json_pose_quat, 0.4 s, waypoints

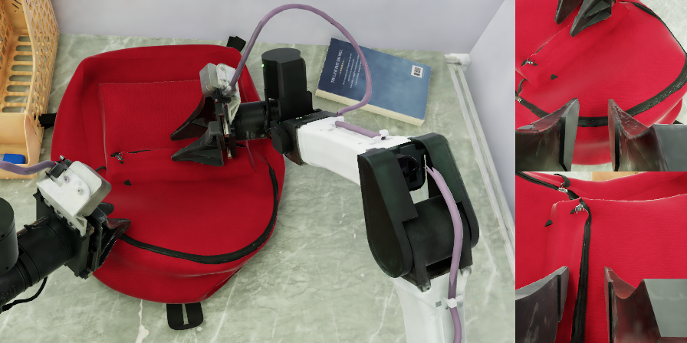R 453 20 76, -9 98 -15, 99 10 5, 32. L 294 96 144, 71 -64 -30, -67 -74 1, 27. Camera 5 -4 760, 50 -12 -86, -5 -99 12
{"right": {"position": [0.453, 0.020, 0.076], "rotation": [0.472, -0.495, -0.573, -0.451], "gripper": 0.032}, "left": {"position": [0.294, 0.096, 0.144], "rotation": [0.215, 0.753, -0.288, 0.551], "gripper": 0.027}}

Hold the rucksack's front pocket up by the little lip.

{"right": {"position": [0.453, 0.019, 0.076], "rotation": [0.470, -0.504, -0.571, -0.447], "gripper": 0.000}, "left": {"position": [0.301, 0.091, 0.143], "rotation": [0.196, 0.765, -0.264, 0.554], "gripper": 0.029}}
